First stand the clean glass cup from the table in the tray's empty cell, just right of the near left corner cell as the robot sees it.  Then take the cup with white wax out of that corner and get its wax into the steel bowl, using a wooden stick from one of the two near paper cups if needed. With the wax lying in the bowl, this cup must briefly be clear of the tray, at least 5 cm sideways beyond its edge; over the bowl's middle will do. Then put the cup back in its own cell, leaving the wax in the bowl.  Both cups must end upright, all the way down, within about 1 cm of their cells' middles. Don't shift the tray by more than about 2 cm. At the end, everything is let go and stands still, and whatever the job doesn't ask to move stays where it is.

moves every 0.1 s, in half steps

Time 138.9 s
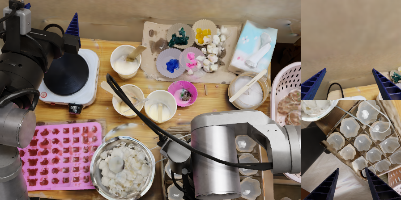C575 R532704253504600491561504579059e587617257 L449671345521529593598500478103e428692232

hold
hold
hold
hold
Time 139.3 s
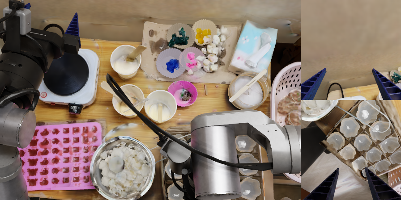C575 R532704253504600491561504579059e587617257 L449671345521529593598500478103e428692232

hold
hold
hold
hold
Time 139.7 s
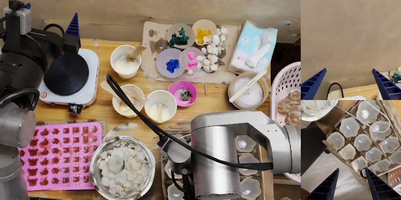C575 R532704253504600491561504579059e587617257 L449671345521529593598500478103e428692232

done
